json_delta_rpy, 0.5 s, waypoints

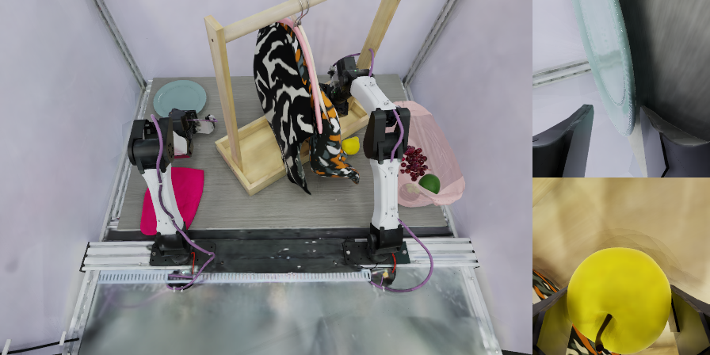R 530 -184 44, 36 31 -88, 3 -95 -32, 77. L 542 394 27, 92 14 -37, -37 -4 -93, 41. Camera -193 33 902, 46 1 -89, 0 -100 -1

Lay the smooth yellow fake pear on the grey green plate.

{"right": {"position": {"x": -1.8, "y": 0.0, "z": 47.2}, "rotation": {"roll": -1.0, "pitch": -3.6, "yaw": 1.0}, "grip": 0.42}, "left": {"position": {"x": -37.4, "y": -2.0, "z": 14.1}, "rotation": {"roll": -2.2, "pitch": 0.1, "yaw": 0.6}}}
